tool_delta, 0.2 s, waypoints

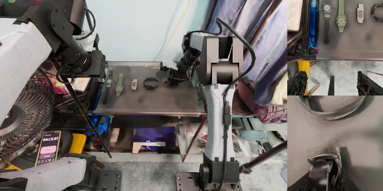R 133 554 536, -42 90 -8, 2 10 99, 25. L -159 319 351, 2 87 48, 100 0 -3, 59. Camera 573, -1 77 63, 100 1 0

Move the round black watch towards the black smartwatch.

R501499497499501500495 L500500500500500500501
